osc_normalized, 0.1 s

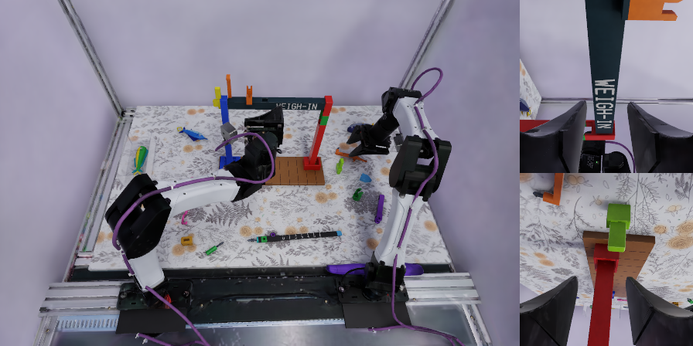R 438 -315 120, 8 24 -97, -100 2 -8, 48. L 396 -36 317, 100 -3 1, -1 2 100, 41. Camera -199 42 899, 57 -4 -82, -3 -100 2

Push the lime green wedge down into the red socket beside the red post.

[0.002, 0.000, -0.003, 0.000, 0.000, 0.000, -0.11, 0.000, 0.000, 0.000, 0.000, 0.000, 0.000, 0.06]
